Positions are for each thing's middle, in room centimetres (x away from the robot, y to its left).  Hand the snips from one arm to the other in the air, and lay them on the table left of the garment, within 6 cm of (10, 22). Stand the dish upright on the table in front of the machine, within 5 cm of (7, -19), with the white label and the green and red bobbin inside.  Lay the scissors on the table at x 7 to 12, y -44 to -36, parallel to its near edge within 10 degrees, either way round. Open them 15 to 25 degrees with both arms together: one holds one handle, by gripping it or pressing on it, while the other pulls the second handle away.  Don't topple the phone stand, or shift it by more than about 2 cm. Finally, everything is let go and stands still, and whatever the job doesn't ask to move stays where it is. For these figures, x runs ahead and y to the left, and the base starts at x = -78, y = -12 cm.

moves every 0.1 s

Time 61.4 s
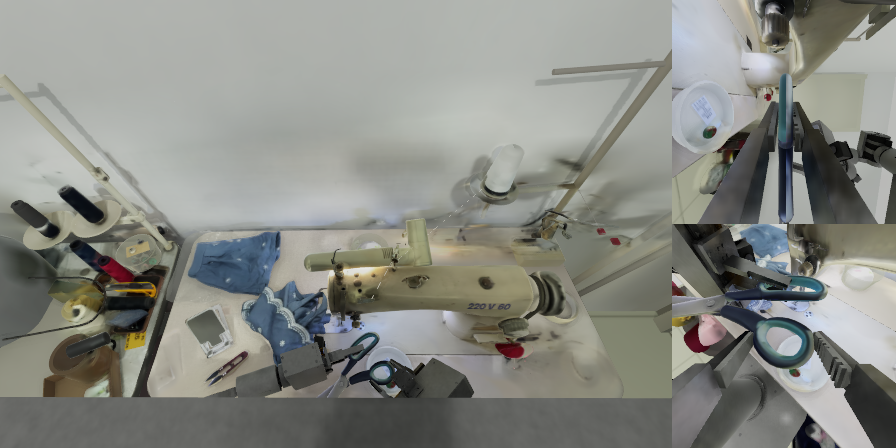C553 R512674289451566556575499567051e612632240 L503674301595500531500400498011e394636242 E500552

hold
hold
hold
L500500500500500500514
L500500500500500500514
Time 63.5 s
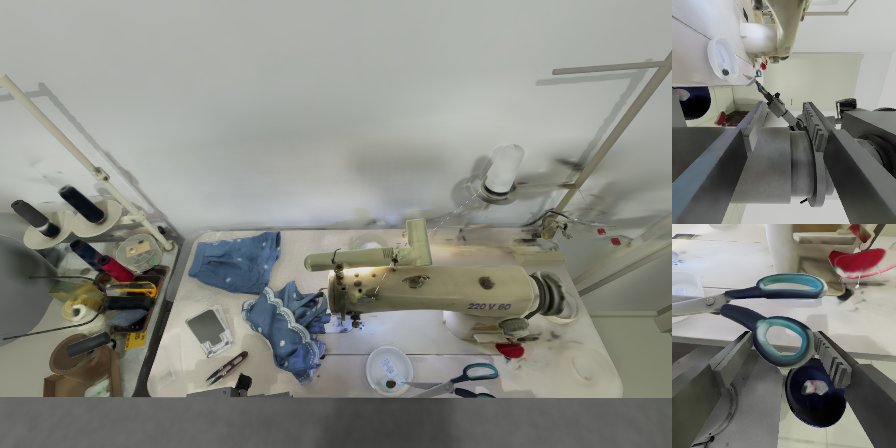C553 R570695277496567575600500505051e632621213 L468664276599500517500400499033e356627227 E500552

R544519498500513500490
R536516506500510499490
R523511513500507499490
R512506518500504500490
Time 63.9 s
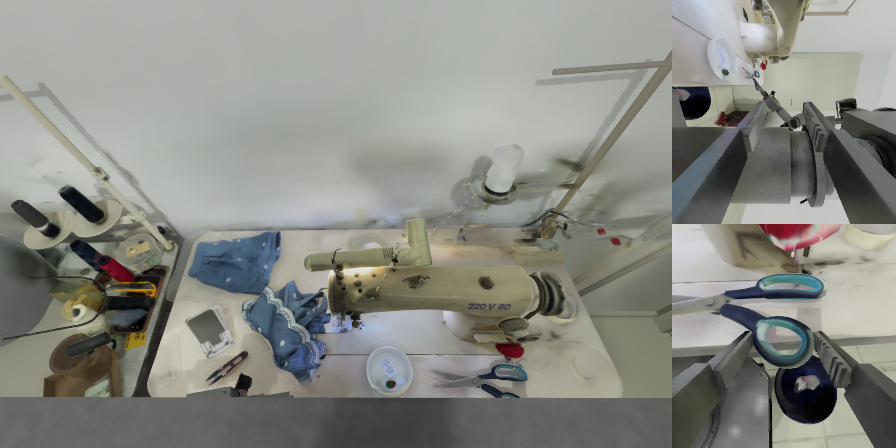C553 R584701280507567574600499492051e634620214 L468664276599500517500400499033e356627227 E500552

R505503523
R501502527
R500505520
R500507509
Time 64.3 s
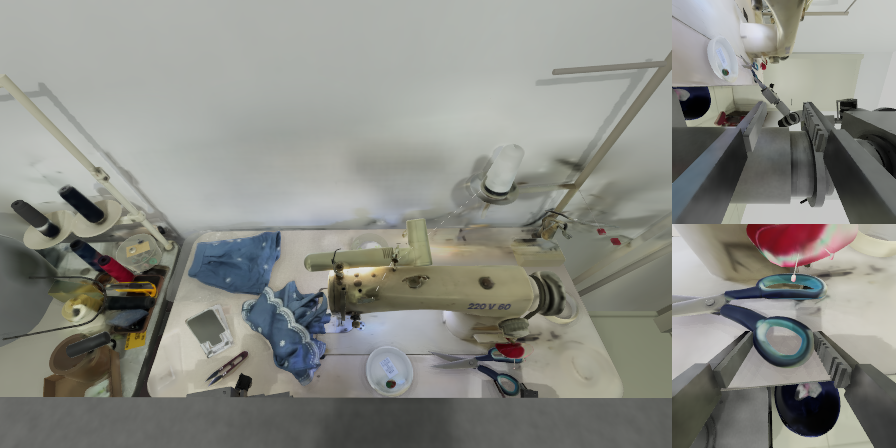C553 R585703289507566574600499491051e633622218 L468664276599500517500400499033e356627227 E500552

R500503504500500500517
R500500501500500500517
R500500500500500500511
hold
